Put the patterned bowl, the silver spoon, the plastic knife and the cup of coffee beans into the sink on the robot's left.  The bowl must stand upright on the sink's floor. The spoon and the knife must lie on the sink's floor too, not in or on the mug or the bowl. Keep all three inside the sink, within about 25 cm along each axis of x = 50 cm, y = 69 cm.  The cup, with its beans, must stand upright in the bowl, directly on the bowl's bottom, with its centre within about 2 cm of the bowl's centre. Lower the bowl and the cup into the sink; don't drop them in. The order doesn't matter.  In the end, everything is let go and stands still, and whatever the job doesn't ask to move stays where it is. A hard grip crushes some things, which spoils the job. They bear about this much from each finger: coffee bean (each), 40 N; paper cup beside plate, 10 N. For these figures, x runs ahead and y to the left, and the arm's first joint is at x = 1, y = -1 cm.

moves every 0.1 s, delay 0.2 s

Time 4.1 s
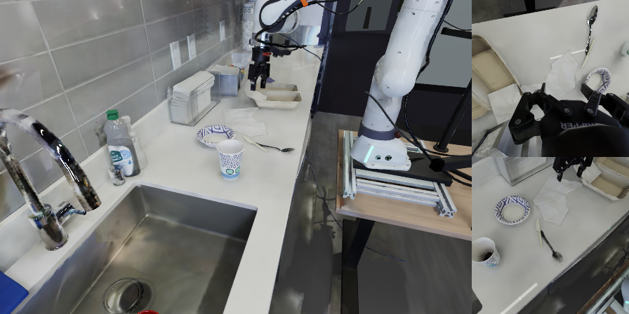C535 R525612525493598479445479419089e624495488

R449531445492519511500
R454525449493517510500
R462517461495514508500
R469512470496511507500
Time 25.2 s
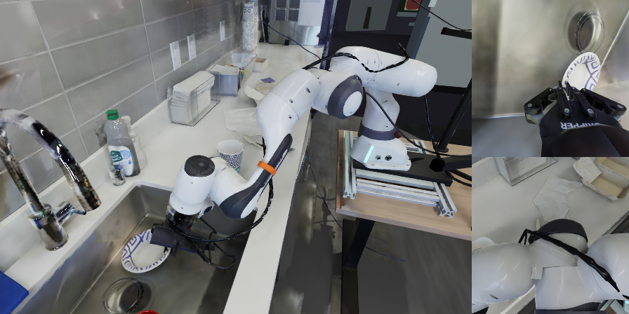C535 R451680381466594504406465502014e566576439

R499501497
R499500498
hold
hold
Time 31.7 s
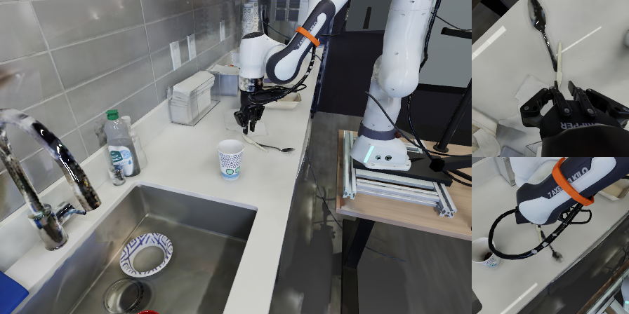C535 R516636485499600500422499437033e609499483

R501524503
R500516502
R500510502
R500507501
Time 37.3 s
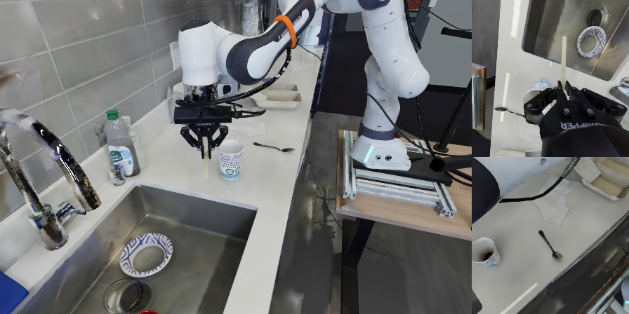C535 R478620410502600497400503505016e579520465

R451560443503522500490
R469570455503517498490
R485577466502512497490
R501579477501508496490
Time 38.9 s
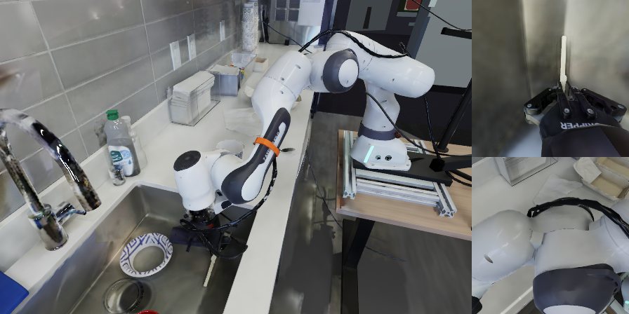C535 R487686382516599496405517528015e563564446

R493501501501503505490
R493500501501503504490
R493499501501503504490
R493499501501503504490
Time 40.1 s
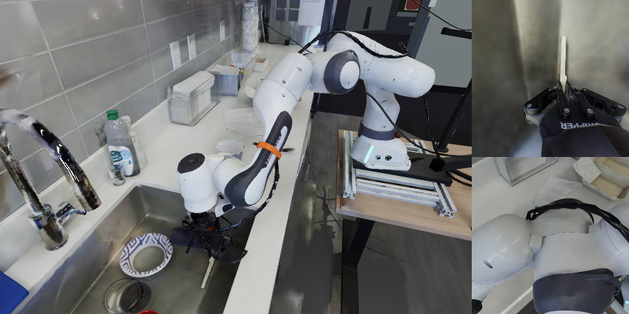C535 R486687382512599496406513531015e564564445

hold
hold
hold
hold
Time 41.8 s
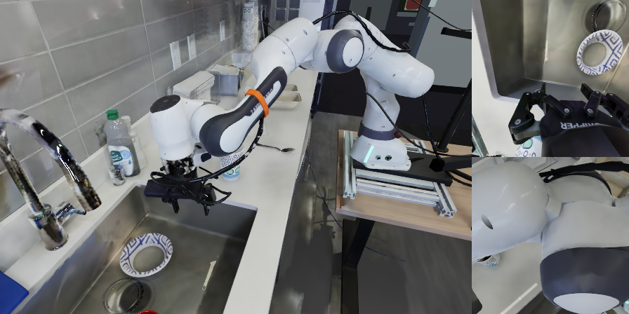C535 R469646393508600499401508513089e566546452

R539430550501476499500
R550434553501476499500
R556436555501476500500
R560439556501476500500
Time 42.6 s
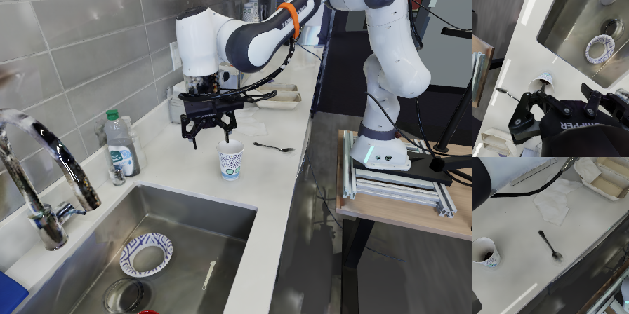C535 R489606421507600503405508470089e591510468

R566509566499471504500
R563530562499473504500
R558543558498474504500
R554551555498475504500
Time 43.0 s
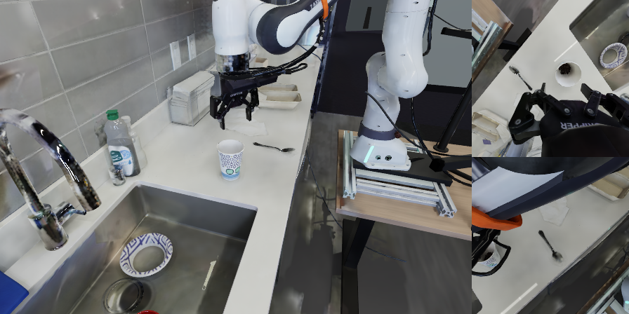C535 R507606440506600503416506446089e610499474

R550553553498475504500
R546552551499476504500
R544550549499476504500
R538543543499477504500
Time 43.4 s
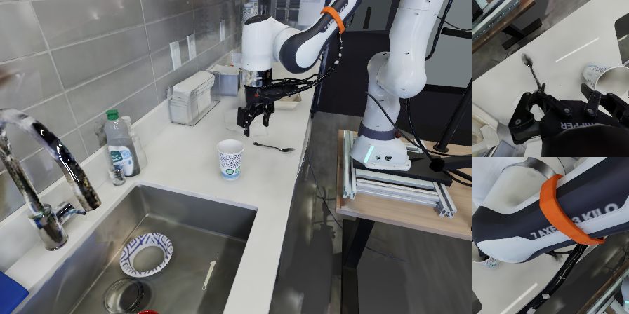C535 R524623457504600502429504430089e621495476

R532538538499479504500
R523528529499482504500
R515521523499485503500
R505510513499489503500
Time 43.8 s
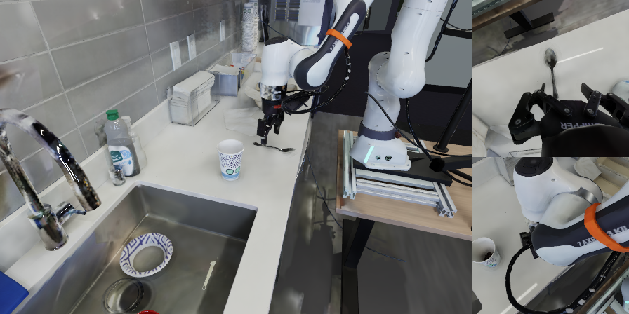C535 R538638470502600501443502418089e624495478

R496502506500492503500
R491497501500494503500
R489494499500495502500
R489494499500495502500
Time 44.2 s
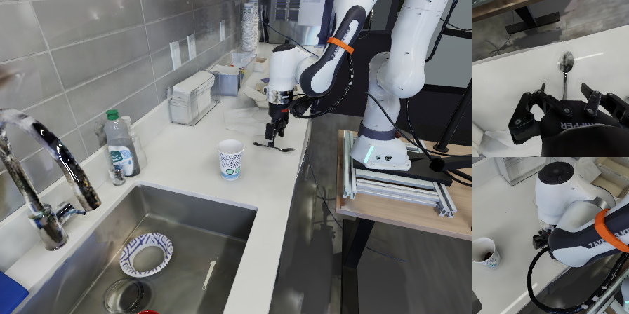C535 R542642473502600500447501415089e624495478

R489494499500496502500
R489495499500497502500
R491497499
R493498499
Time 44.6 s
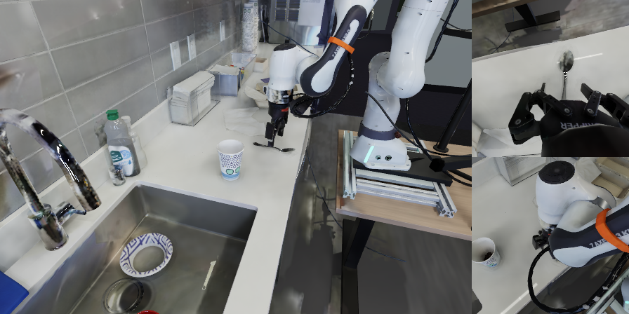C535 R541641473500600500449500414089e625495478

R496500499
R498501499
R500502499
R500503499
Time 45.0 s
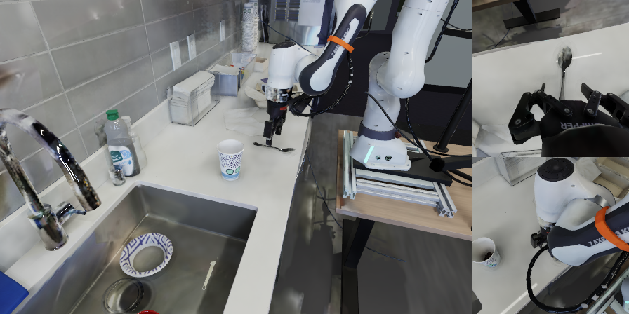C535 R539639473499600500451499413089e625495478

R500503499
R500503499
R500502500
hold
hold
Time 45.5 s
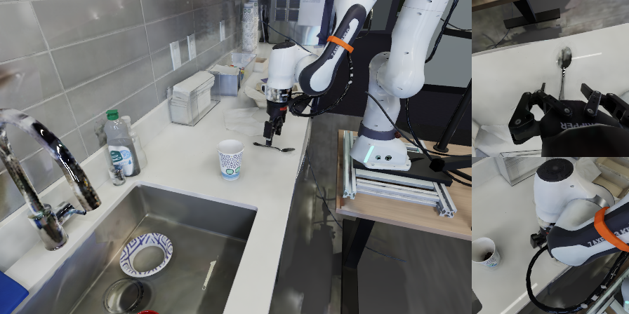C535 R539640473499600500451500413089e624495478

hold
hold
hold
hold
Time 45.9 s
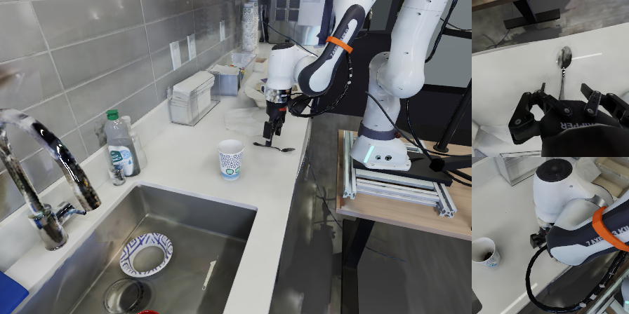C535 R539640473499600500451500413089e623495478

R501507498500499500460
R501515497500499500460
R501519497500499500460
R499521497501499500460
R498516498501499501460
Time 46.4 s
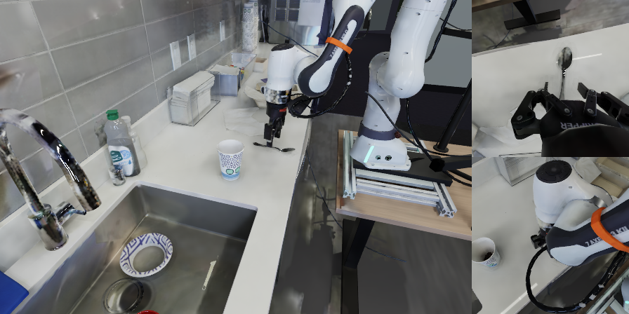C535 R539642473500600500451500413067e622495478

R497509499501499501460
R497502500501499502460
R497497501501499502463
R500500500500500500473
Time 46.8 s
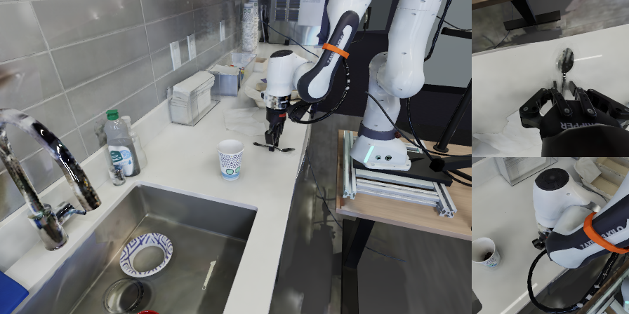C535 R539645472501600499451500413027e618496479

R500500500500500500483
R500500500500500500493
R500500500500500500493
R500500500500500500494
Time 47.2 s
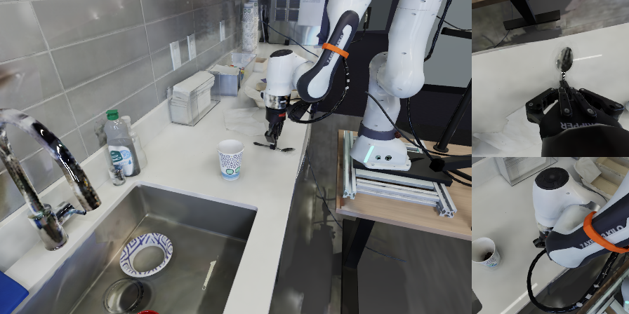C535 R539645472501600499451500413007e619496479

R498485499
R495471497501501501493
R485452484501506501494
R476436471501512502494
R467430457501518502493
R461431447501522501494
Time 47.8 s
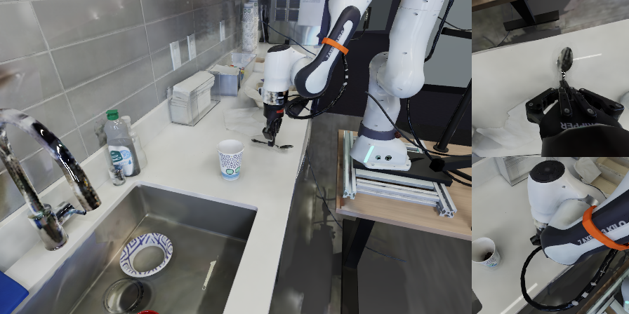C535 R535637470501600499447500415007e622495478

R458437443501525500493
R456442442501526499493
R453447442500527499493
R450452442500527499493
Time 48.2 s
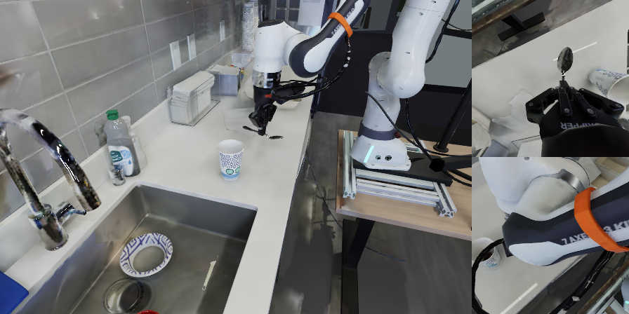C535 R522617454499600500429499429007e625495475

R445465440501528498493
R440475438502529498493
R437494435502530498493
R434509433502531498493
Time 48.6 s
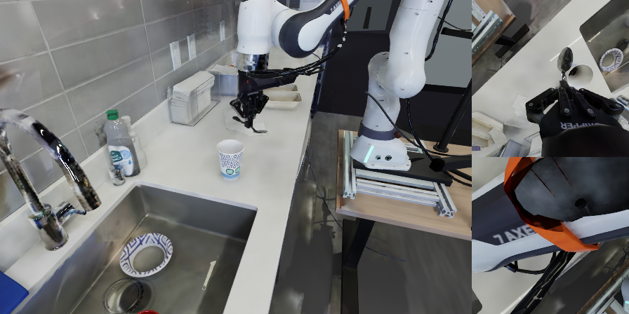C535 R509603436498600499413498451007e616497474

R435528434501530497493
R436540435501529497493
R437549438502528498494
R438554440503528499493
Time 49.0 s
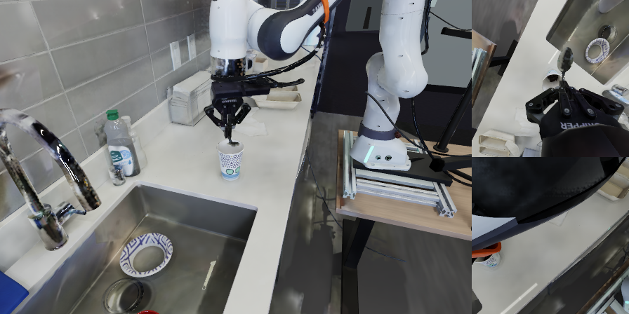C535 R492606417499600498402499479007e597506470

R439555440503527499493
R439554440503527500493
R441557441503525500493
R443560443504524501493
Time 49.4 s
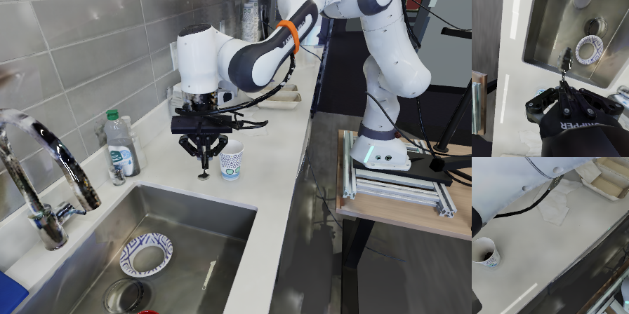C535 R477622400501600497400502506007e578524461

R455570452504519502493
R460574458503515504493
R469570468502510507493
R484572478502505506493
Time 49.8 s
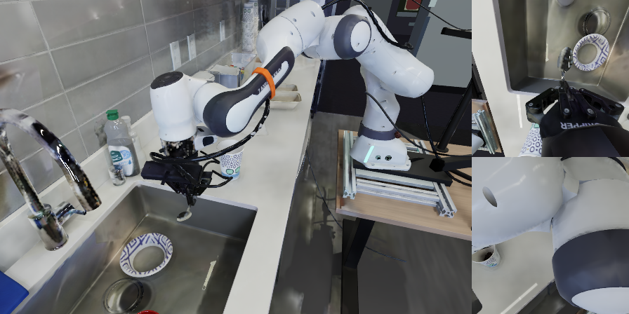C535 R469645387506600499404506526007e567548450

R497573484502502505493
R504573485502501505493
R506564487502501505494
R507554487503500505493
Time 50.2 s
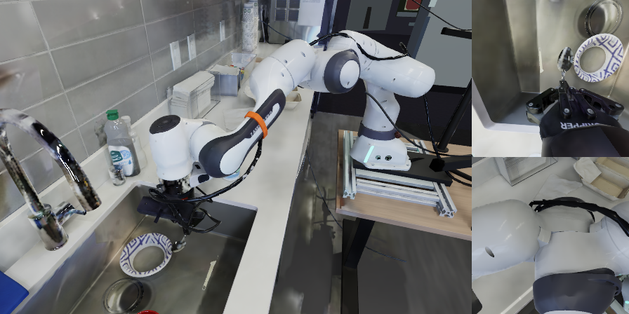C535 R468667383505600498405506531007e564566445

R505540488503500506493
R503529489502499506493
R500520491502499506493
R499514493502499505493
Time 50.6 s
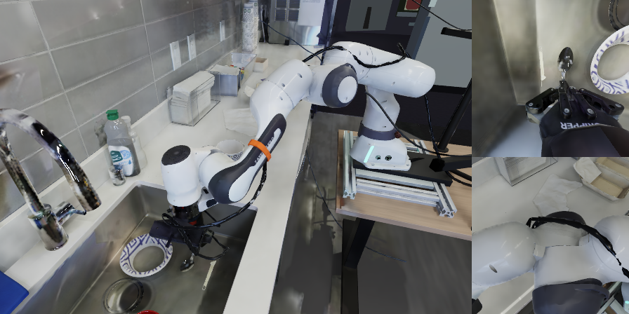C535 R472683381505600498405505531007e564573443

R497510495503499505493
R496508495503499505493
R495505494503499505493
R495502494503499505493
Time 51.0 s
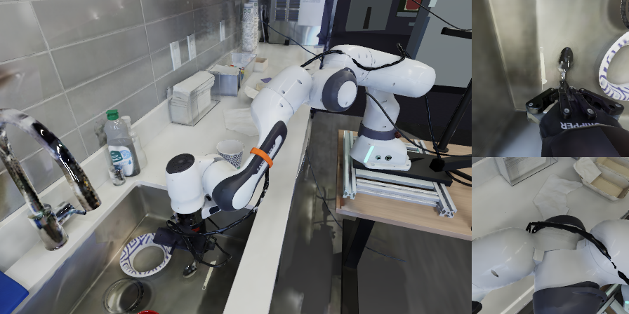C535 R473687381505600498405505531007e564575443

R495501494503499505493
R495500494503500505493
R495500494503500505493
R496501494502499504493
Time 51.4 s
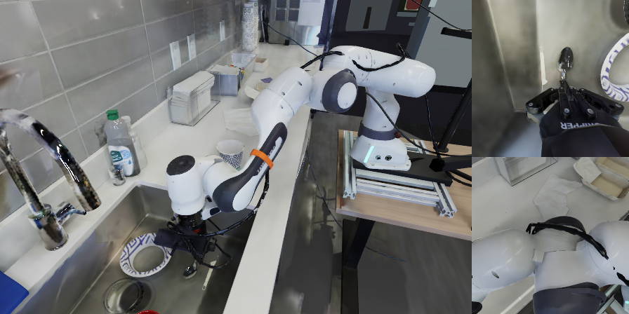C535 R473687381504600499405504531007e564576442

R497501496501499503493
R498501499
R498501502
R498500503
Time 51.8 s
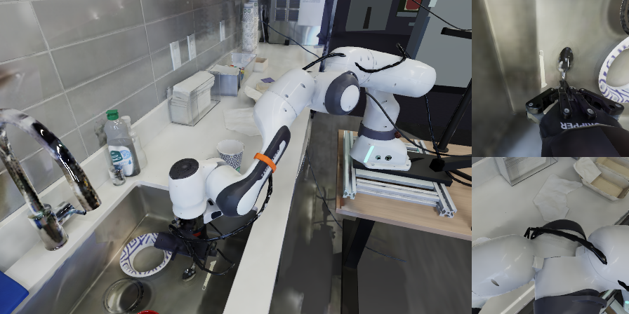C535 R472688379500600501405500530007e565577441

hold
hold
hold
hold
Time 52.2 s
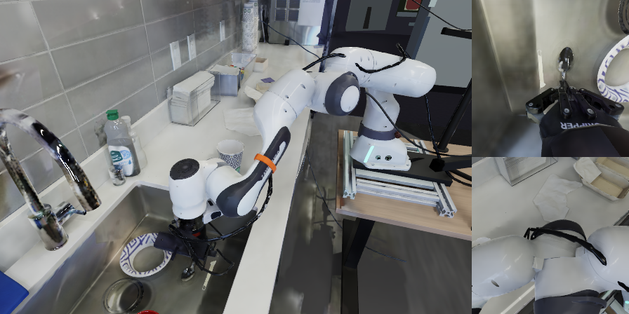C535 R472688380500600501405499531007e565577441

R501500500499500499525
R502500499499500499525
R499485500499500499525
R496471500499500499515
R483450507499499500506
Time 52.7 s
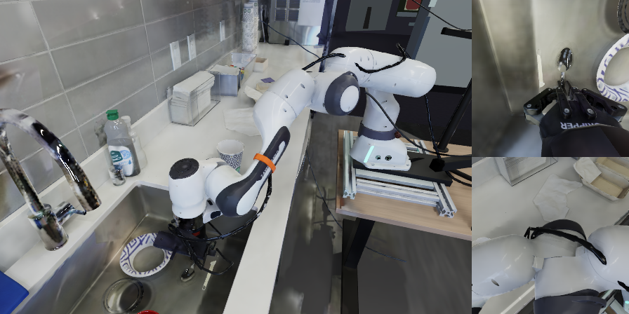C535 R471687380500600501405499531026e565576441

R474433514498499500500
R479427521495497501500
R490438522494496501500
R503436528489494503500
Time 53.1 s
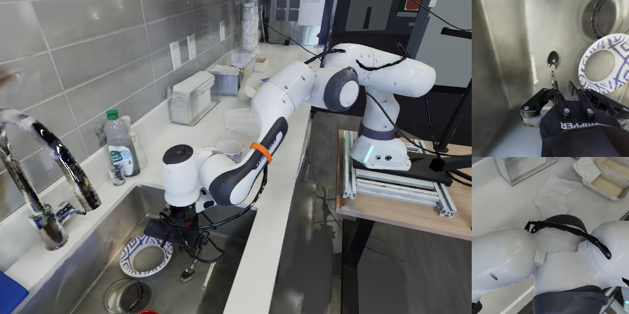C535 R462673382495600498405495531032e564570444

R515433533488492504500
R523424540487490505500
R538418548492490505500
R550416551497490504500
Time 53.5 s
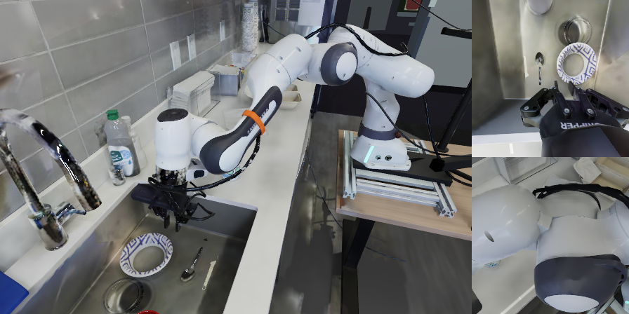C535 R455655388487598486404491527032e564553452

R567422551501490504500
R578428549503491504500
R585434549505491505500
R588437550506492505500
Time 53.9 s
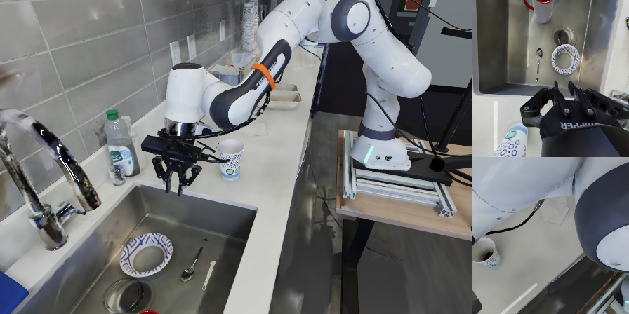C535 R461630400481596481403485519032e574528463

R589441553508492505500
R589443555509492505500
R592457558512491507500
R594471561514491508500
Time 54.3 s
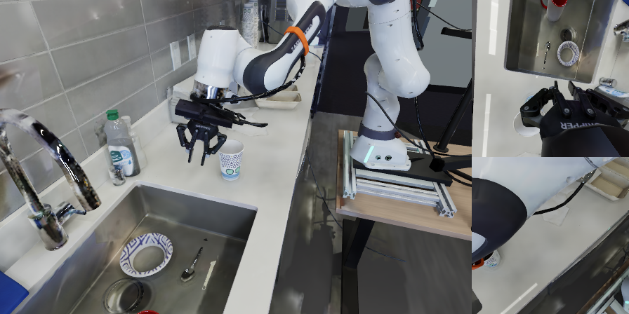C535 R479612410476596486403478510032e594508469

R590494558513491508500
R582510556512492508500
R567519548509493506500
R554522542506495505500
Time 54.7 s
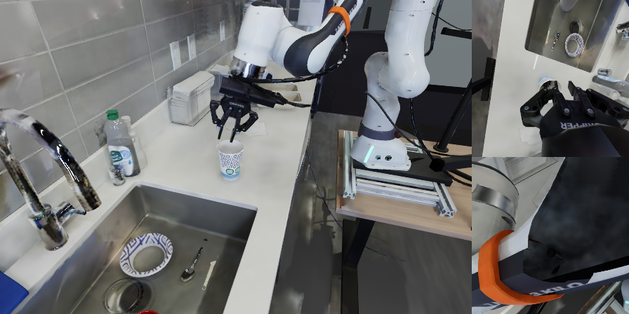C535 R499605422470595494405470499032e615497472

R536515531504497504500
R524508523503498503500
R515503517502499502500
R511500514
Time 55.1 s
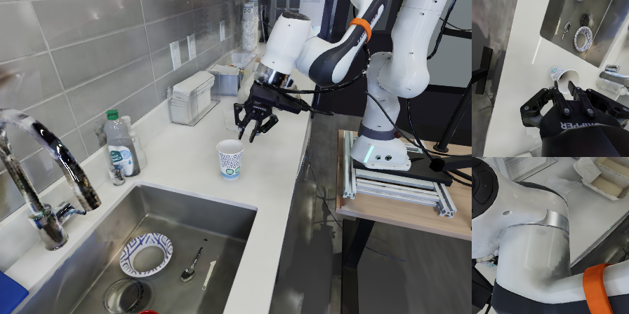C535 R510610429467594496406467494032e626495473

R509500513
R509501512
R508501511
R506500507
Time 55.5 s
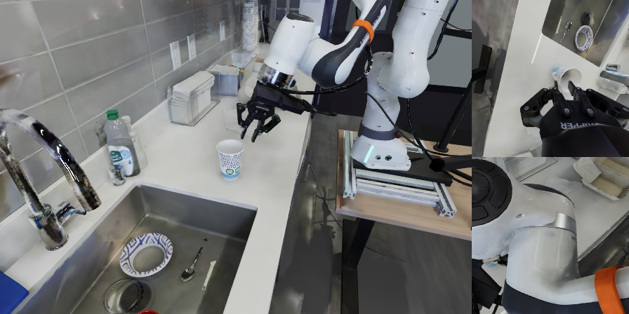C535 R511610431466594497406466494032e628494473

R504499504
hold
hold
R498501499
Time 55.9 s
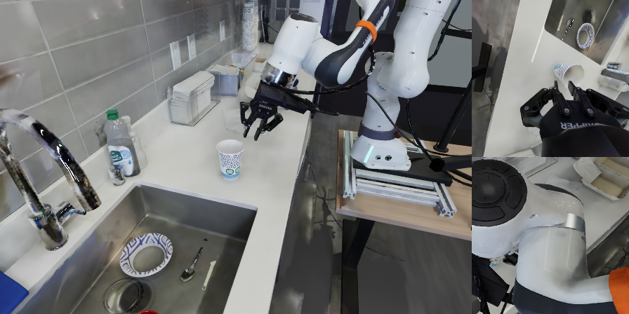C535 R513610433466594498406466493032e630494474

R498501498
R498501498
R498501498
R498501498
R498501498
R498501498
R498501498
R493511497
R488521496
R484531496
R482538496
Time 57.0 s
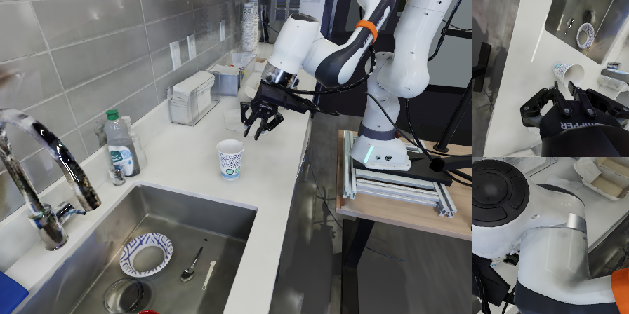C535 R513611433465594497407465492032e628494474

R483535495
R485531494
R489519494
R492509495
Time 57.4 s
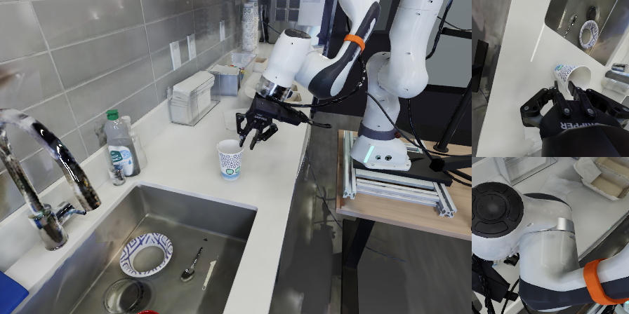C535 R509621433466594498406466491032e619496473

R494502496
R496499497
R497499497
R498499498
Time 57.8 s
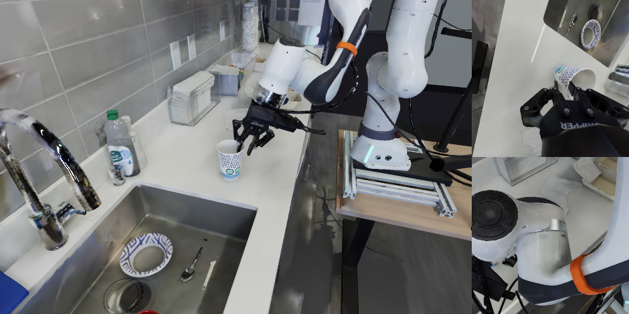C535 R508624432466594497406466492032e615497473

R499500498
hold
hold
hold
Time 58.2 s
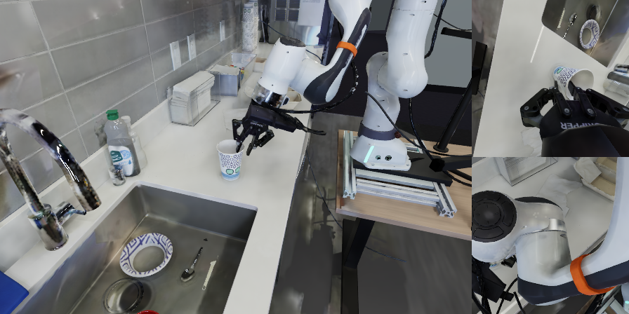C535 R507624431466594497406465493032e614497473

hold
hold
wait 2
R498501500501500500477
R497503501501500500477
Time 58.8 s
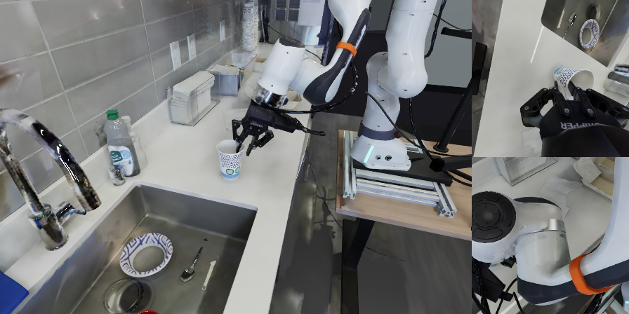C535 R507624431466594497406466493032e614497473

R497503501501500499479
R498503501500500499489
R499501501
hold
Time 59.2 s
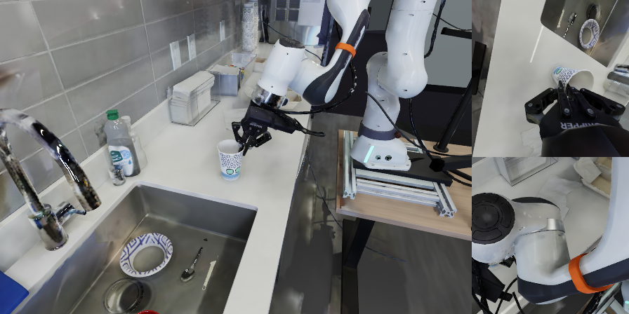C535 R507624431466594498406465493009e613497473

R497500500500500501500
R493499500500500503500
R490498500500500506500
R487498499499500509500
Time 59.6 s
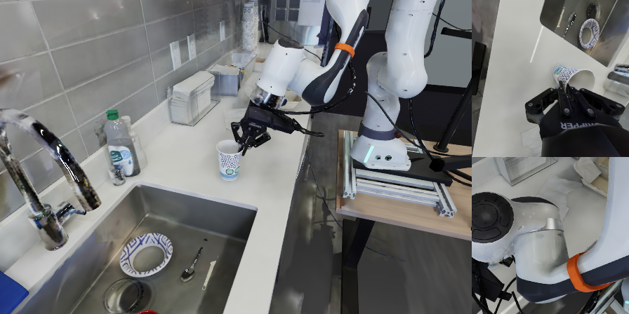C535 R506624431465594498407465493009e612498474

R487495499498500509500
R488493499498500508500
R490487498498500505500
R492481497498500504500
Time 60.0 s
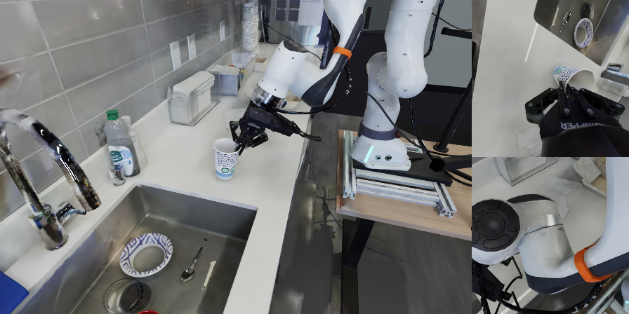C535 R503624432459591498409459492009e611498474

R494477497498500503500
R497474498
R501478499
R504483499
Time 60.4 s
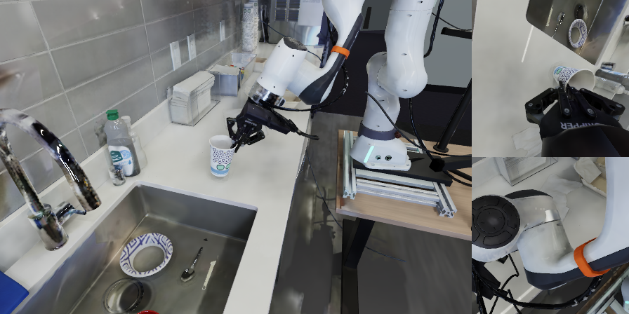C535 R500620431455589497411455494009e612498474

R506489499
R507493500
R507495500
R507495500
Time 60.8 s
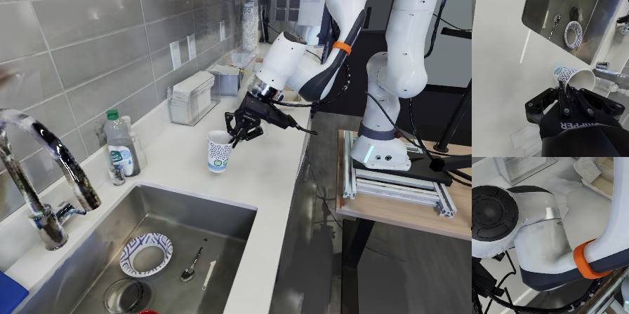C535 R499617431454589496411454494009e614497474

R507495501
R507497502
R506498503
R504500504
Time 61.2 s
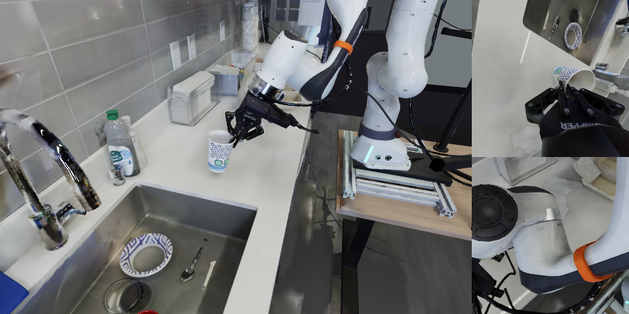C535 R500615430454589496411454493009e615497474

R501500503
R499501502
hold
R498501499
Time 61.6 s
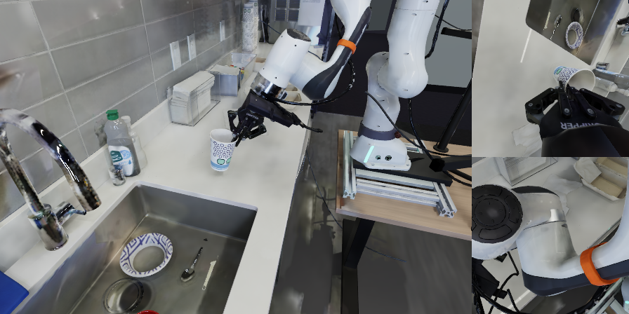C535 R501615431455589497411454493009e617496474

R499501499
R499501498
R499501499
R499501499
R498501499
R498501499
R498501499
R490501493500498499500
R481500486500497499500
R463500472500494498500
R448500461500491498500
